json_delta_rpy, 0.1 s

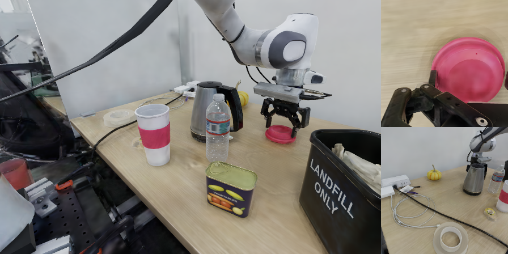R 732 -188 22, 0 0 -100, 10 100 0, 89. Camera 133 -412 336, 59 68 -45, 74 -67 -3

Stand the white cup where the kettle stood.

{"arm": {"position": {"x": -0.3, "y": 0.1, "z": 2.5}}}
